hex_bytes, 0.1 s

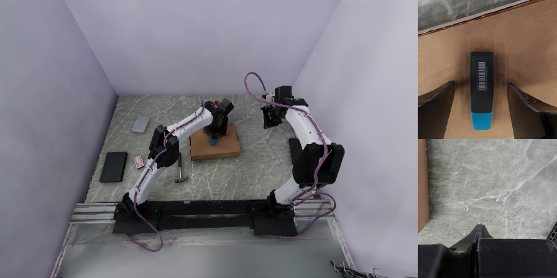R 298 694 500, -11 89 45, 97 1 23, 0. L 49 776 503, 6 93 37, 99 0 -17, 64. Camera 855, 2 86 52, 100 -2 0

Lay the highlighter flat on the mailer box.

800800800800800800FFF8177F37CD804806800406
